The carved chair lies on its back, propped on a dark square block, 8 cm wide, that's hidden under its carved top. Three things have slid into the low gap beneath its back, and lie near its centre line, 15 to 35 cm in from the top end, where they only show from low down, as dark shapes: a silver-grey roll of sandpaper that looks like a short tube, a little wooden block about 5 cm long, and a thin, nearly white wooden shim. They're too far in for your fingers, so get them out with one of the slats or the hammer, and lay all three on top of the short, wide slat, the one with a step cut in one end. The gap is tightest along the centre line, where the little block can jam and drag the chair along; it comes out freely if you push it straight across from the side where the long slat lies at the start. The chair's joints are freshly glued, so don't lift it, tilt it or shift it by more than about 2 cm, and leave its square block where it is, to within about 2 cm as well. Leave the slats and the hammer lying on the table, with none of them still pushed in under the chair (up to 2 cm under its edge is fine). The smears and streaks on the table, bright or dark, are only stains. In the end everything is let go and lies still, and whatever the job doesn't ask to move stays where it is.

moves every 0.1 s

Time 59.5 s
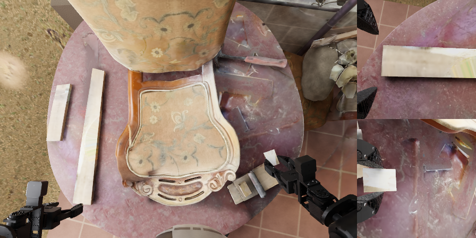C579 R583709247485586550595499530044e616630143 L381702204500600508600501497093e383552183

R501500459498489499490
R501501472498494500490
R501504474499495500490
R501503474500493500490
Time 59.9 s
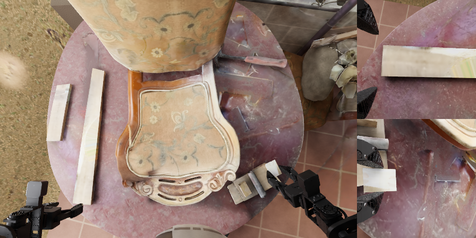C579 R584709237479586547591499541044e616619134 L381702204500600508600501497093e383552183

R500506468498493500490
R500504479499495500490
R499509488
R500512496
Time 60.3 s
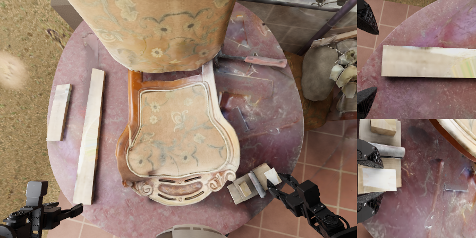C579 R584712230477586545588500547044e614612130 L381702204500600508600501497093e383552183

R500513497
R499510499
R499507500
R499506500
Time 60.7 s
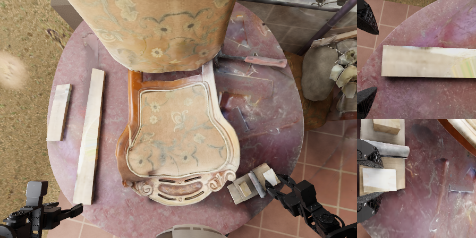C579 R584715229477586545588500547044e615613131 L381702204500600508600501497093e383552183

R500505501
R500506500
R500506500
R499506500
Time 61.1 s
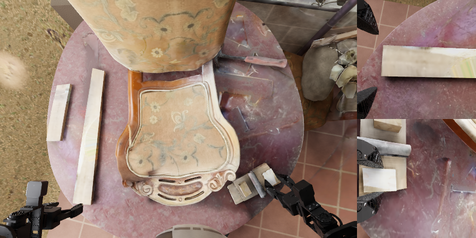C579 R584718229477586545589500547044e615614132 L381702204500600508600501497093e383552183

R499503501500500500514
R499501501500500500509
R500500501500500500507e497504498
hold
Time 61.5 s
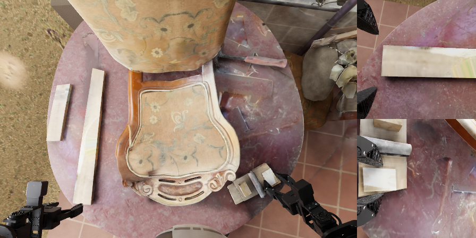C579 R584718229477586544588500547051e615615132 L381702204500600508600501497093e383552183

hold
hold
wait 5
R500483499
R500465499
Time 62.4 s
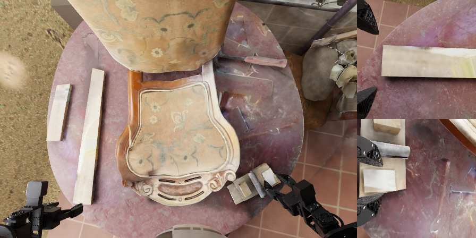C579 R583714229476587544589501547051e614614130 L381702204500600508600501497093e383552183

R506455504501500499540
R511454505501500499540
R517453508501500499532
R522453509501500498516
